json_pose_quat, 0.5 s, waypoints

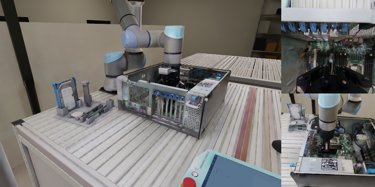R 439 -98 74, 2 1 -100, -100 5 -2, 15. Camera 708 -780 388, -50 78 -37, 84 54 0
{"arm": {"position": [0.439, -0.098, 0.074], "rotation": [0.012, -0.689, 0.725, -0.003], "gripper": 0.015}}

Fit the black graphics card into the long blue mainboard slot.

{"arm": {"position": [0.438, -0.098, 0.074], "rotation": [0.013, -0.692, 0.722, 0.000], "gripper": 0.038}}
